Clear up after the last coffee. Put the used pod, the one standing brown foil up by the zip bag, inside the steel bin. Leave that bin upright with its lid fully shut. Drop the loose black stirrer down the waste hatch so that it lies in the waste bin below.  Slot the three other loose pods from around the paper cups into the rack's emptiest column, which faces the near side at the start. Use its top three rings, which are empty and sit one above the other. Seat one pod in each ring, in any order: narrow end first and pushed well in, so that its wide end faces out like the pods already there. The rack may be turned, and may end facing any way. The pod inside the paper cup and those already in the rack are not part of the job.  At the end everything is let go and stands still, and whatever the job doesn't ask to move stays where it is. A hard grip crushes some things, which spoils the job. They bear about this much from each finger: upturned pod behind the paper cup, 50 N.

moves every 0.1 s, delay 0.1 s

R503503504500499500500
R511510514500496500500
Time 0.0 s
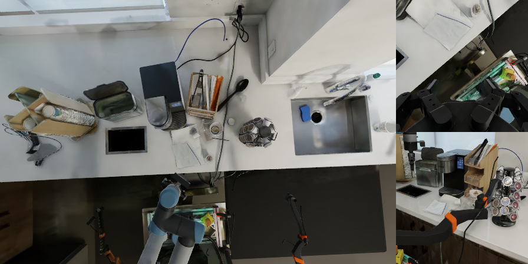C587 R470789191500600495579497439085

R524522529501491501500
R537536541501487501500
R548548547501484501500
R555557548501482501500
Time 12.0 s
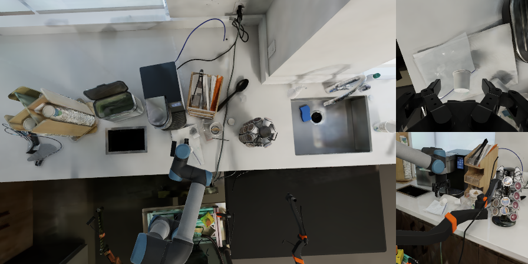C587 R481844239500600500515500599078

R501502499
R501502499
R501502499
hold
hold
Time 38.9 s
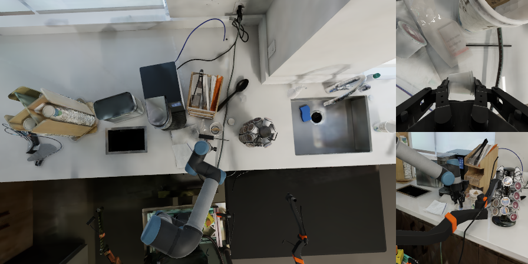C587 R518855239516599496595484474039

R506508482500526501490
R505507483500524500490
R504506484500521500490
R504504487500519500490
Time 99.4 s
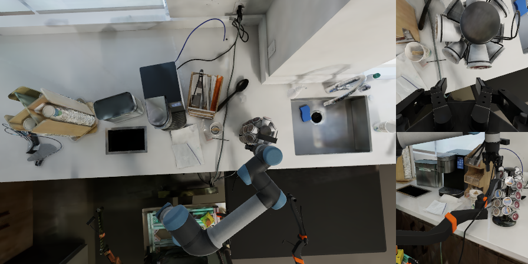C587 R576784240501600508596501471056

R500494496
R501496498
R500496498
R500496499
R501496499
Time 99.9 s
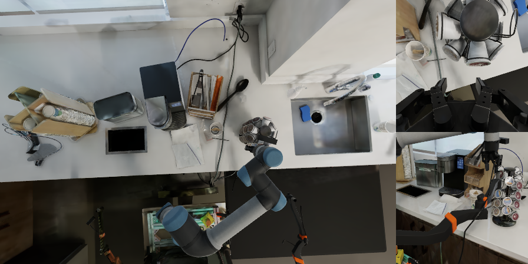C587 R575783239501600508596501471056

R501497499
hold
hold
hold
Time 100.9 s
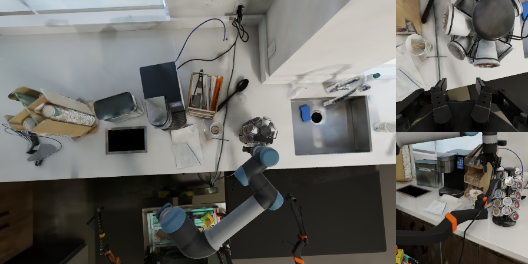C587 R571790239501600506599500489056

R459552496496462499500
R458552494496462499500
R460547492497466499500
R466538492498473499500
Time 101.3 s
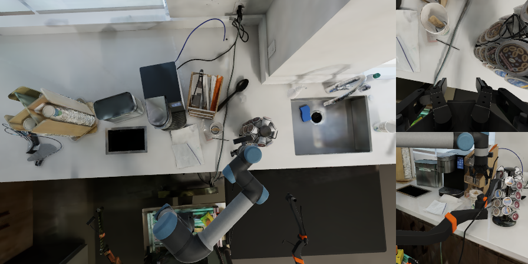C587 R556808237500600502594499535056

R477525493499482499500
R489511497499491500500
R496503499
R498501501
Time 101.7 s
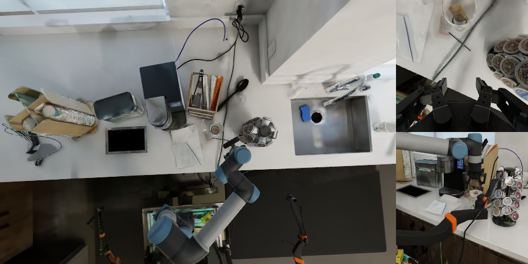C587 R551813235500600501587500549056

R498502501
R498502501
R498501500
hold
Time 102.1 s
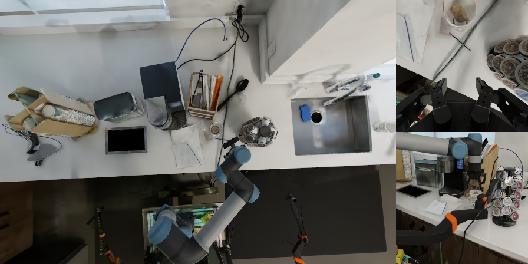C587 R551814236500600501587499549056

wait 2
R500504502500499500500
R502512506500494500500
R504525512499487500500
R505538518499479500500
R504549522499474500500
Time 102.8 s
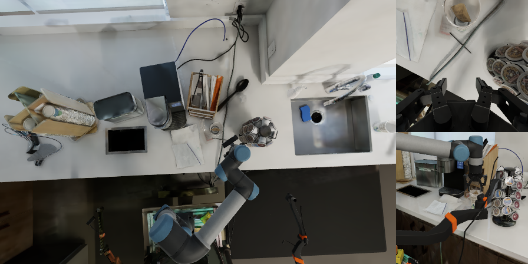C587 R552821239500600501580500560056

R503557524500470500500
R501561524500469500500
R500563522500468500500
R497562520499469500500
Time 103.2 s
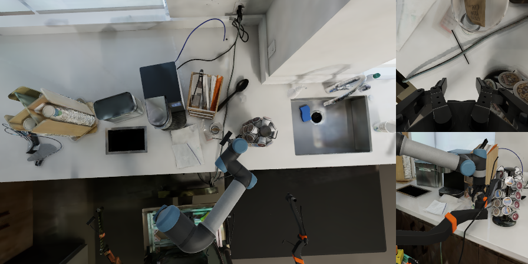C587 R553841248500600501552499585056

R496558517499471500500
R495550514499475500500
R496539509500481500500
R497526505500488500500
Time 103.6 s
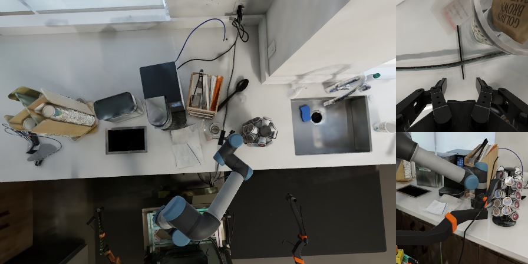C587 R551859253500600500522500598056

R498513502500494500500
R499505501
hold
hold
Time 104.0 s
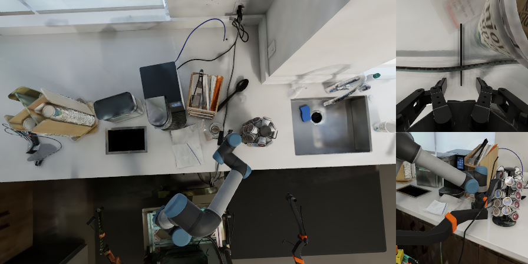C587 R551862253500600500517500599056

hold
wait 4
R500501500500500500460
R500503500500500500460
R500502500500500500460
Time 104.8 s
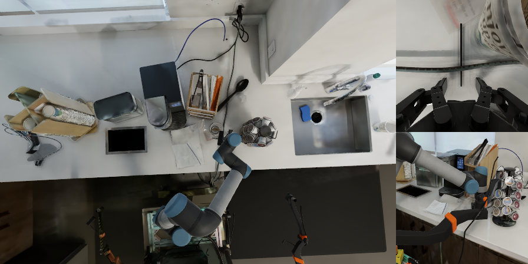C587 R551863253500600500517500599039

R500501500500500500461
R500500500500500500476
R500499500500500500486
hold
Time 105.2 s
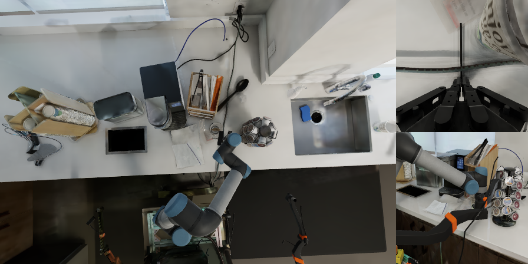C587 R551863254500600500517500599003

hold
R504498499
R507496499
R507496499
R505497499500479500497
R503498499500458500497
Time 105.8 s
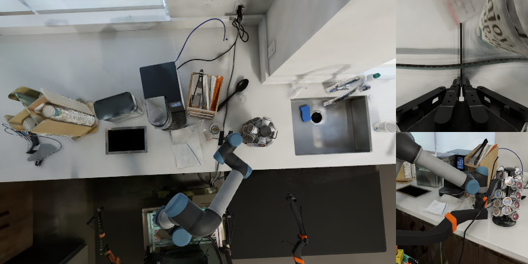C587 R552863253500600500513500599003

R503498500500441500497
R503498500500442500497
R503498500500441500497
R503499500500442500497
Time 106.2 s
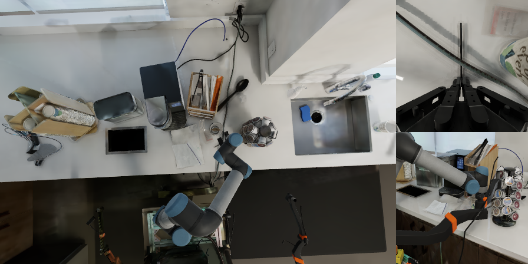C587 R552863253500600499442500582003

R503498500501441500497
R503498500501442500497
R503494500501462500497
R503490500500484500497
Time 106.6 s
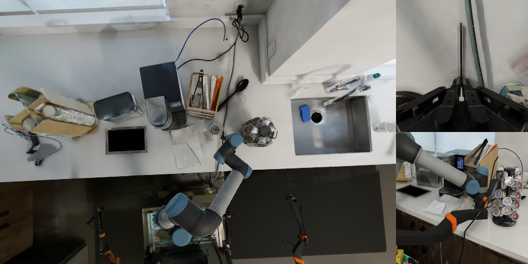C587 R552863253499600500403499525003

R503486500
R503485501
R503485501
R503485501
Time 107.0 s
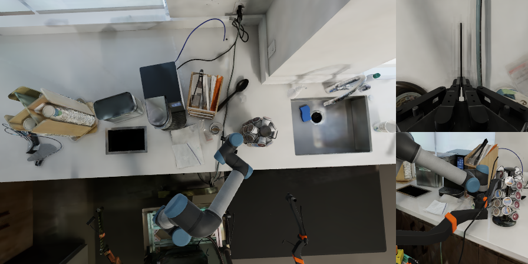C587 R552859253499600499403499525003

R503484500
R503483501
R503487501
R503492501
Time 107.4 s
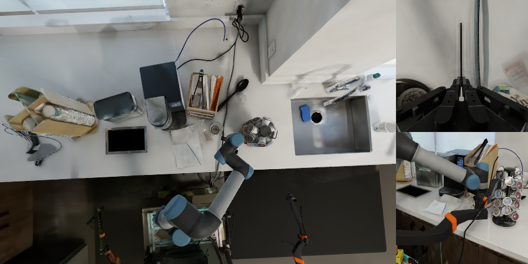C587 R552856253499600499403499525003

R503495500
R503495500
R503495500
R502496500
R502497500
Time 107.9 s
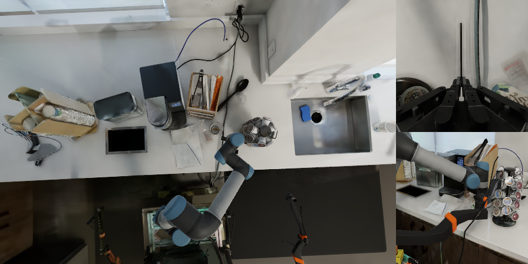C587 R552855253499600500403499525003

R501498500
hold
hold
hold
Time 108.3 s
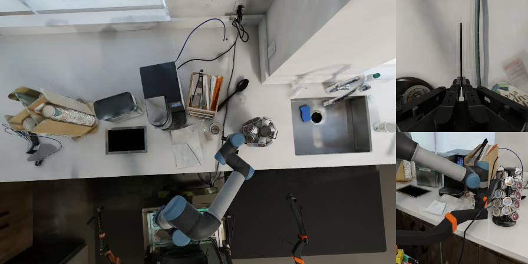C587 R553854253499600500403499525003

hold
R495496498500502499497
R479484492501505499497
R456468483503509499497
R433456472504513499497
R417451461505517499497
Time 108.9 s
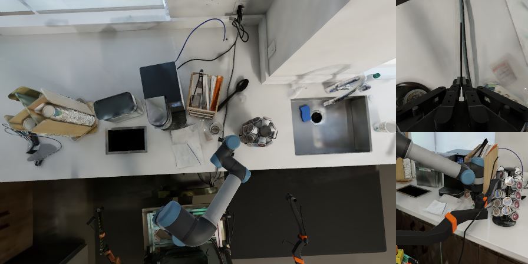C587 R541845248501600503406500535003

R407454450506520499497
R404461441507521500497
R408472437507520501497
R417482437506518502497
